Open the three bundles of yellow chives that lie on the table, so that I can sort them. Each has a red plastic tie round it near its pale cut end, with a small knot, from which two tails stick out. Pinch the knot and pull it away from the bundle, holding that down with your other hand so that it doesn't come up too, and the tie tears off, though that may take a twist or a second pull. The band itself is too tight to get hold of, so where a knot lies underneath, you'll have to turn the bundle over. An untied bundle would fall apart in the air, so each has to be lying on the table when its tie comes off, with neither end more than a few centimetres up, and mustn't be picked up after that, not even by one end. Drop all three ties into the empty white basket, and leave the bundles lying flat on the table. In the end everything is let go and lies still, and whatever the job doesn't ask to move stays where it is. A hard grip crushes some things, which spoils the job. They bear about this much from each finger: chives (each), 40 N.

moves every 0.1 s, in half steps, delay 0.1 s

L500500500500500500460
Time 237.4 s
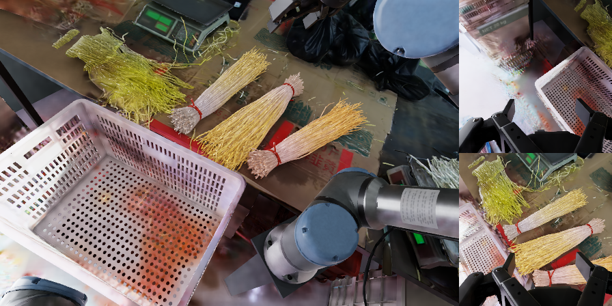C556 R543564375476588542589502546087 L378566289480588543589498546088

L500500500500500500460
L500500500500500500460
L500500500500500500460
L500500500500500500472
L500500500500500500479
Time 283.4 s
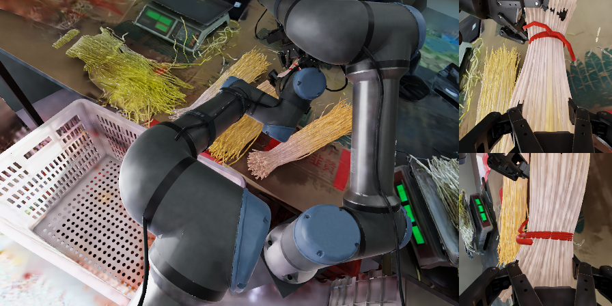C556 R594642441541568440452573550066 L570645421505571570575543451060

R495486511505500506519 L500516497
R494484515507500510506 L498512499491502491490
R495484514507502510500 L498508499484502481490
R494484515509502511500 L498502499477504474490
R494484515510500510500 L500492500478504472490
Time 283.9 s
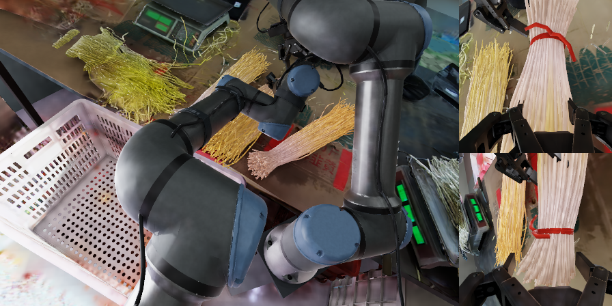C556 R592638443536573442448567553087 L570649420511576564577534446059

R495484514510500510500 L503492500478504472490
R495486511507500510500 L503492500478504472490
R495486511507500510500 L503492500478504472490
R494486515507500510500 L500488503481504472490
R495490506512514504500 L502496501488502482490
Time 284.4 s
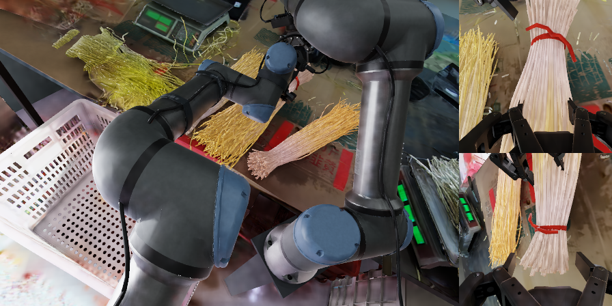C556 R591634446530580448443559557087 L571649420530582549579506440059

R500498497513530499500 L502504501496502492490
R500502490515540496500 L503512500
R500504490515538496500 L504520498
R500504490518538496500 L504524498
R500504490518538496500 L505526496
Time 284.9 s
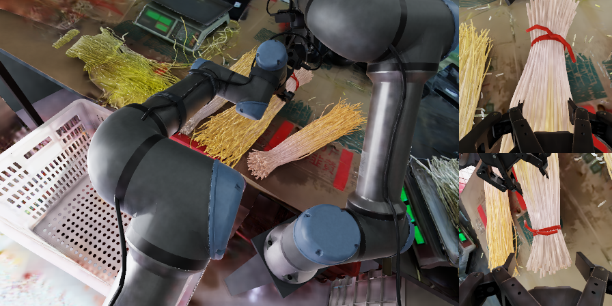C556 R590633445519586452458551575087 L571651420536582545579500439059

R500504490518540496500 L504524498
R499506492515538496500 L502524497
R500508490515538496500 L502524497
R499512492515538496500 L504526495
R500512490517540497500 L505526496
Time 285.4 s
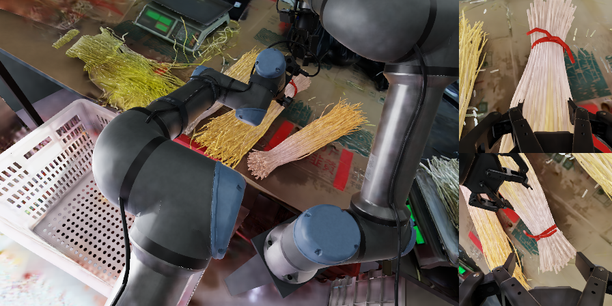C556 R589633443508591460485541590087 L572656419536582545579500439059

R500514493517538497500 L504526498
R501514491517538497460 L503522500
R500516490516538494460 L500518500
R500518490515538496460 L500516497
R500518493515536496460 L500516497
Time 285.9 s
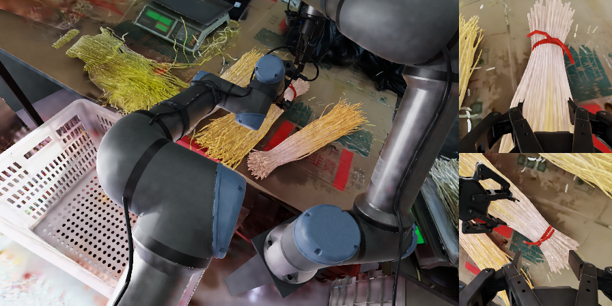C556 R589636441500596471515528595063 L573660419536581546579500439059

R501514496510526497471 L500516497
R501512496510522497479 L500514497
R501514496507520497492 L498514496
R502516494508522499500 L498514496
R502514497507516497500 L500514497
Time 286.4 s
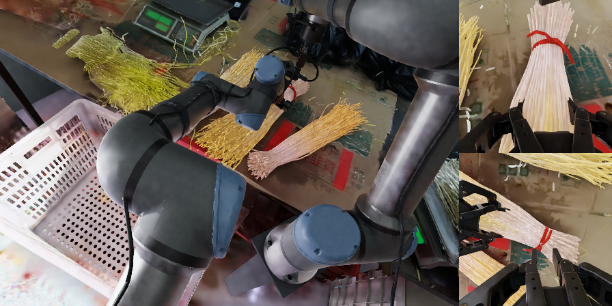C556 R588638439497598480535520592026 L573660419536581546579500439059

R502512497507514497500 L498514496
R502512497507514497500 L498514496
R501512496506516499500 L498514496
R500510497506514499500 L498514496
R501510498503512500500 L498514496
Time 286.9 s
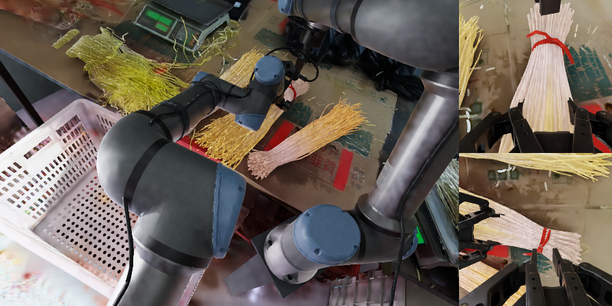C556 R588640438496599486546514588026 L573660419536581546579500439059

R501510498504510498500 L498514496
R501510498503508500500 L498514496
R502508497503508500500 L498514496
R501508498503508500500 L498514496
R502508497504508498500 L498514496
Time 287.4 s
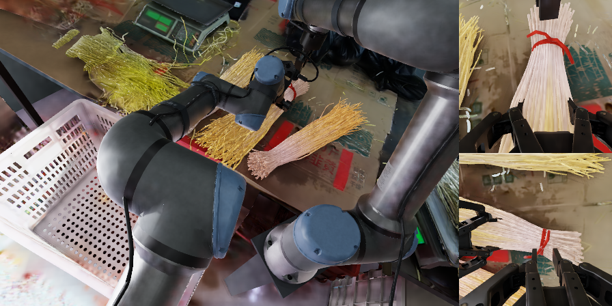C556 R588641438495599489552512585026 L573660419536581546579500439059

R501510498504508498500 L498514496
R501510498503508500500 L498514496
R501510498503510500500 L498514496
R501508498503510500500 L498514496
R501508498504510498500 L498514496
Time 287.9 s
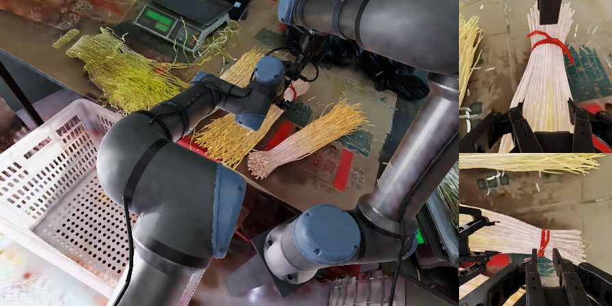C556 R588642437495600492558509581026 L573660419536581546579500439059

R501510498504508498500 L498514496
R501508498 L498514496
R501506498 L498514496
L498514496
L498514496
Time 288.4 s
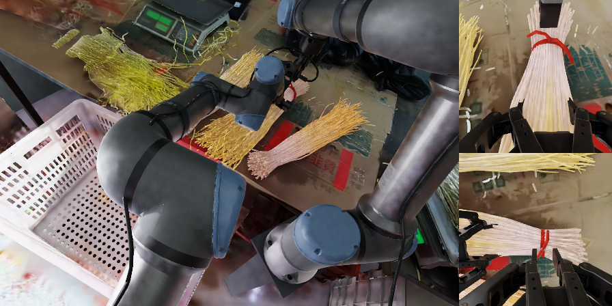C556 R588643437496600494561507579026 L573660419536581546579500439059

R502504501 L498514496
R502504501 L498514496
R502504501 L498514496
L498514496
L498514496
L498514496
L498514496
L498514496
L498514496
R500508497500504500500 L498514496
R501516496500508500500 L498514496
R501524491499510502500 L498514496
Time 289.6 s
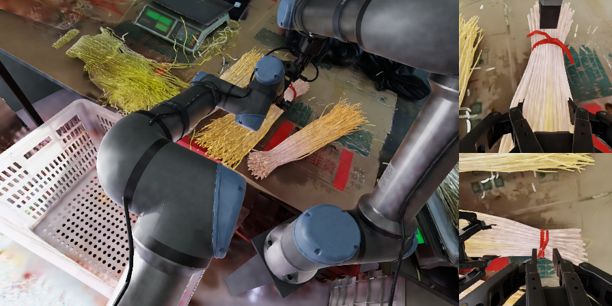C556 R588644437496600494562507578026 L573660419536581546579500439059

R501524491499510502500 L498514496
R501524491499510502500 L498514496
R501524491500510500500 L498514496
R502522494500506500500 L498514496
R501520496 L498514496
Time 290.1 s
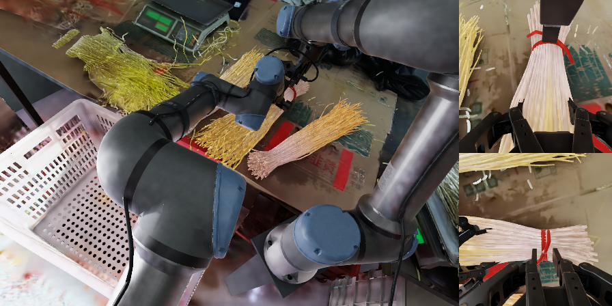C556 R589649436495600495568507573026 L573660419536581546579500439059

R500516497 L498514496
R500514497 L498514496
R500508497 L498514496
R498506499 L498514496
R498504499500500500474 L498514496
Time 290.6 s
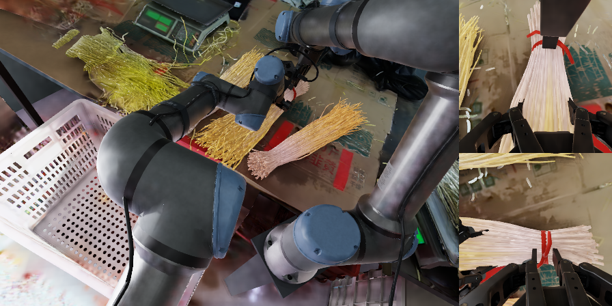C556 R589652436495600495569507572026 L573660419536581546579500439059

R500504497500500500474 L498514496
R500504497500500500475 L498514496
R501504496498500499489 L498514496
R500504497498500499489 L498512496
R501504496498500499489 L498512496
R501498496 L498514496
R501492496 L498514496
R500486497 L498512496
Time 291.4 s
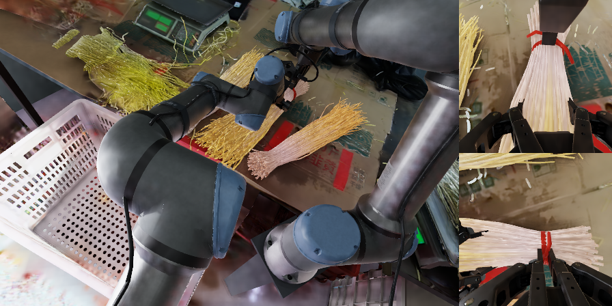C556 R589652436495600495569507572011 L573660419536581546579500439059

R501480498 L498512496
R500478500 L497514498
R499474502 L497516498
R498474503 L496520499
R499472502 L495522496
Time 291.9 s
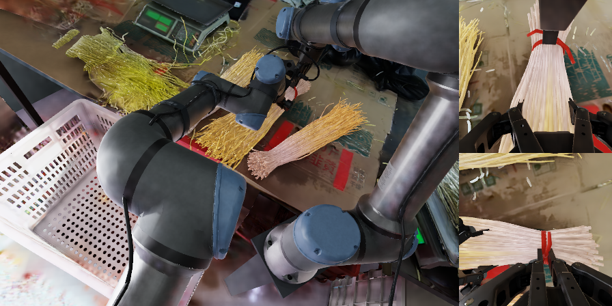C556 R589650435496600494569507572011 L573658419537581547579500438060

R498472503 L494526498
R499472502 L494526495496498502460
R499472504 L494530498496498502460
R499472504 L494532495496498502460
R500466507 L494532498495500504526
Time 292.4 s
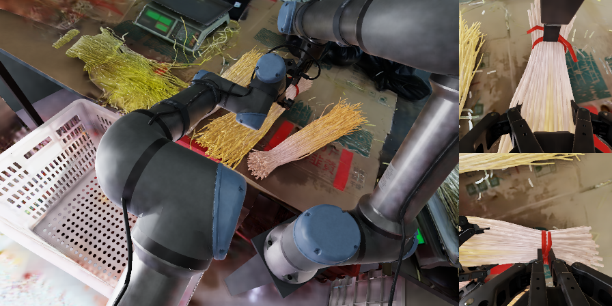C556 R589646435496600493569508572011 L574657419537580547579500439062

R499462504 L494534495495500504525
R499458504 L495524496495500504525
R496462502 L499498494499500502521
R497466500 L500472497500500500508
R498468499 L499460502
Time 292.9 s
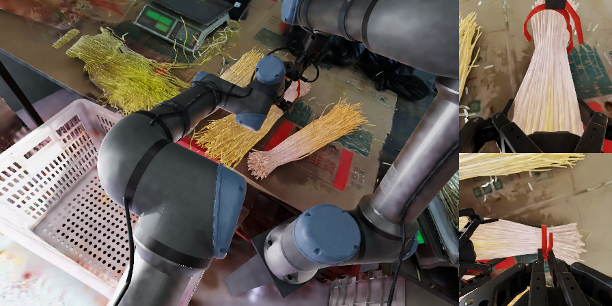C556 R589639436496600494569507572010 L573660418535582545579500439087

R500468500 L499464502
R500466500 L499464502
R500466500 L500460503
R498476499 L499470502
R498478499 L499470504
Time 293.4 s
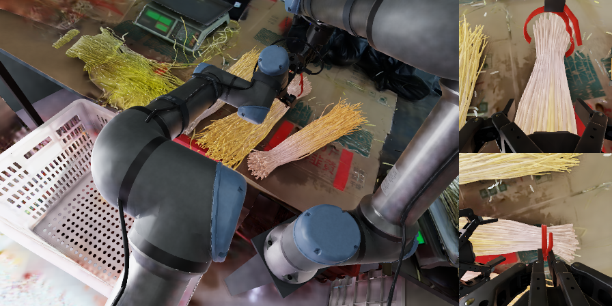C556 R589632436496600494569507572010 L573653418535582545579500439087

R498474499 L499468502
R500474500 L499472502
R500486500 L499482502
R498496499 L499492502
L499494502
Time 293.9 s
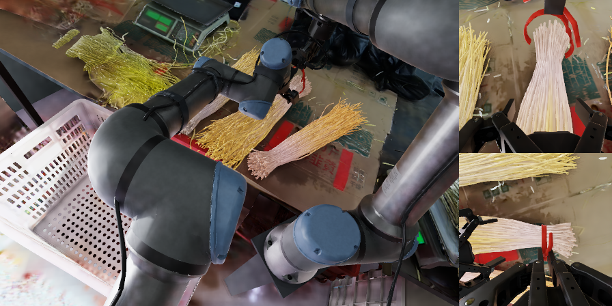C556 R589629436496600494569507572010 L573648418535582545579500439087

L499496502
L499496502
L499496502
L499496502
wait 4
L484494506
L439478520500496500500
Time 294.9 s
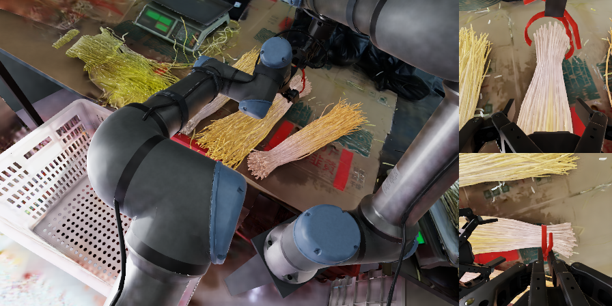C556 R589629436495600495569507572010 L573647419535582546579500439087

L372454534499490502500
L304432544499484502500
L244414540499480502500
L200404523500478500500
L299436509500484500500
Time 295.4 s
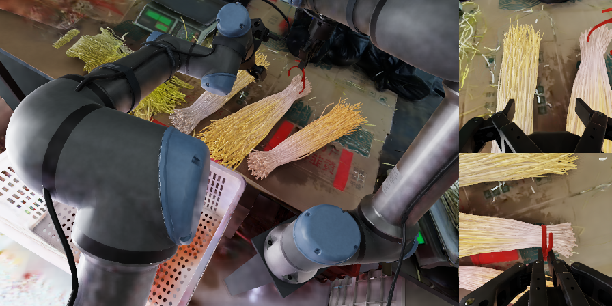C556 R589628436495600495569507572010 L533634427530582549585500448087

L283434487500482500500
L243430460498478499500
L272438461498482499500
L285442436500482500500
L263448401500478500500
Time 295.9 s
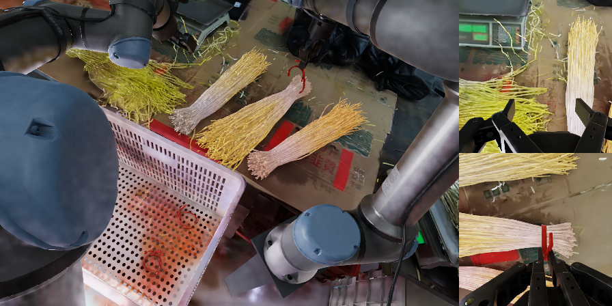C556 R589628436495600495569507572010 L480618421522582552592500461087

L292452412500480500500
L320460398500482500500
L317472371500480500500
L269466317500472500500
L321480324501474498500
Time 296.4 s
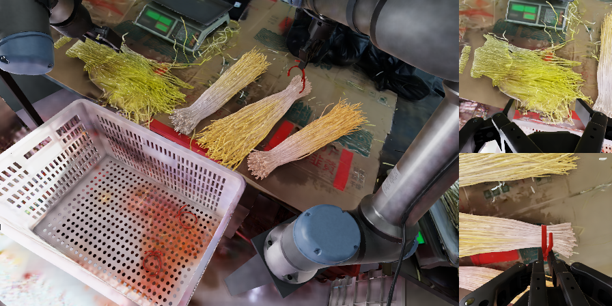C556 R589628436495600495569507572010 L431607395513582555597500477087

L362494339501476498500
L399504363501480498500
L431506397500486500500
L462506436500492500500
L487506473
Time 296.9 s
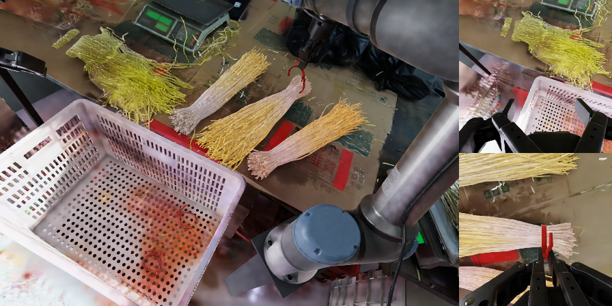C556 R589628436495600495569507572010 L404606363504582558600500493087

L499504494
L502504501
L500504500
L500504500
L501504498
L503504500
L501504498
hold
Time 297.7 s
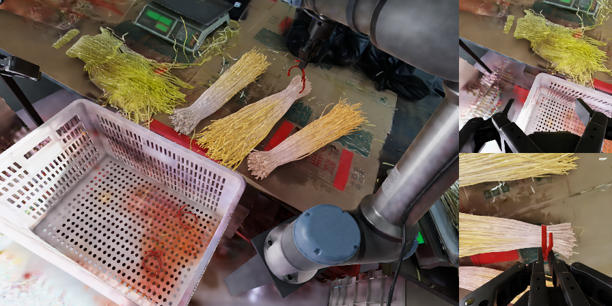C556 R589628436495600495569507572010 L403606361504582558600500494087

hold
R490498500
R461498496500496500490
R415496488500490500490
R369496477500486500490
R332494463500482500490
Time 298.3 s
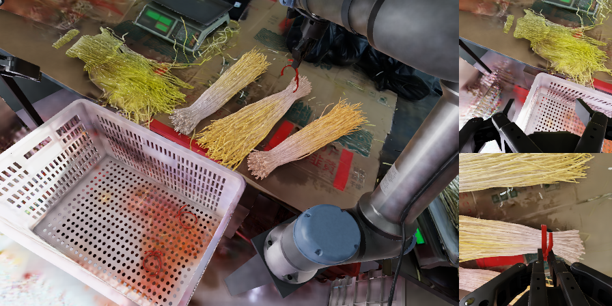C556 R579628434496600494566507575010 L403606361504582558600500494087

R306494444500480500490
R285494422500476500490
R275496398500474500490
R274496372500472500490
R282498348500470500490
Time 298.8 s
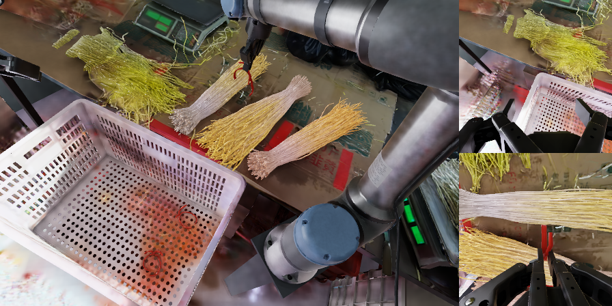C556 R533627418497600494551507586010 L403606361504582558600500494087

R297498327500470500490
R316502311500470500490
R342502302500470500490
R368506299500470500490
R395506304500472500490
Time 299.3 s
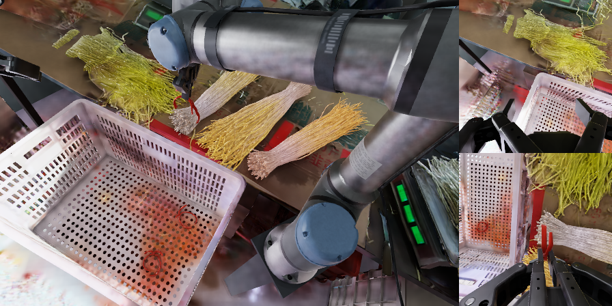C556 R490627376499600493529507595010 L403606361504582558600500494087

R419508314500474500490
R442506330500478500490
R462508354500480500490
R475506381500484500490
R486506413500488500490
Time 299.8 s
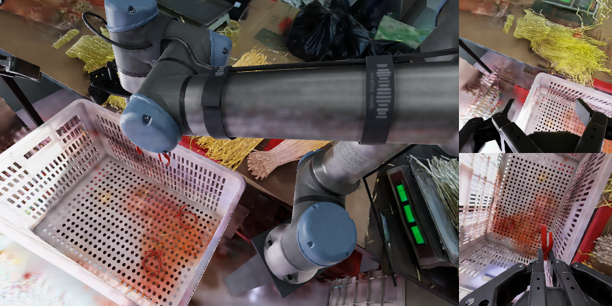C556 R474629337500600493510507599010 L403606361504582558600500494087

R494504447500492500490
R499502477
R499500494
hold
hold
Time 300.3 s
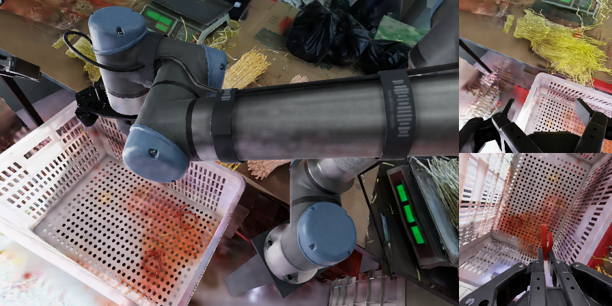C556 R473629328500600493506507600010 L403606361504582558600500494087

hold
R500500500500500500540
R500500500500500500540
R500500500500500500540
R500500500500500500540
R500500500500500500540
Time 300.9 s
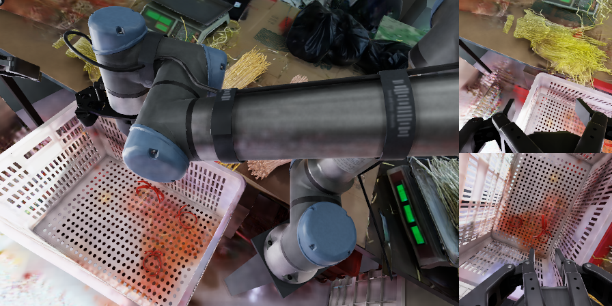C556 R473629328500600493506507600039 L403606361504582558600500494087

R500500500500500500540
R500500500500500500529
R500500500500500500515
hold
hold
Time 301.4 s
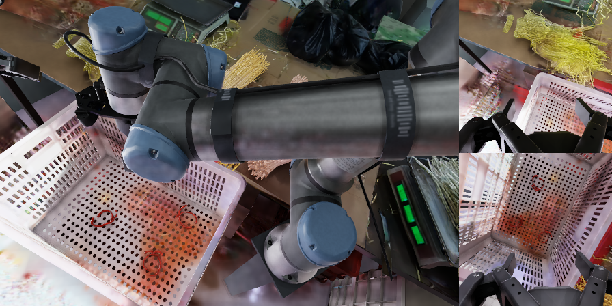C556 R473629328500600493506507600087 L403606361504582558600500494087

hold
hold
hold
hold
hold
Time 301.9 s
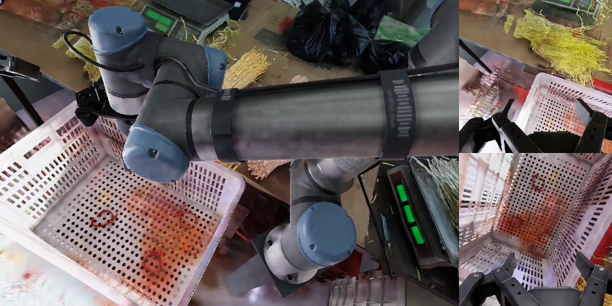C556 R473629328500600493506507600087 L403606361504582558600500494087

hold
hold
hold
hold
hold
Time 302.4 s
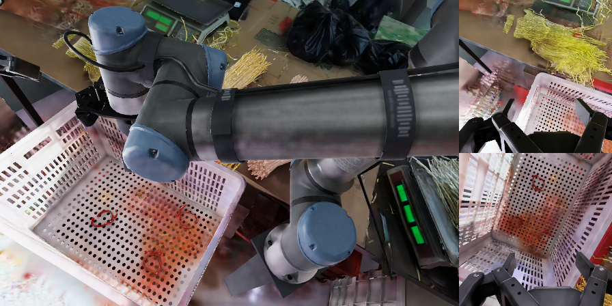C556 R473629328500600493506507600087 L403606361504582558600500494087

hold
hold
hold
hold
hold
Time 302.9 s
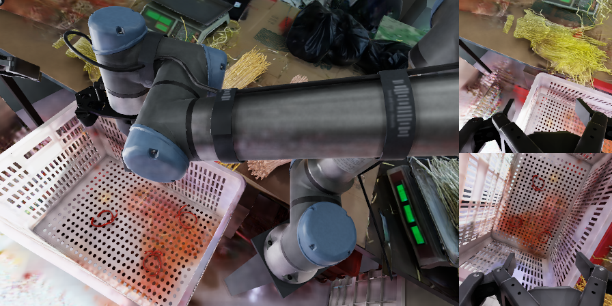C556 R473629328500600493506507600087 L403606361504582558600500494087

done
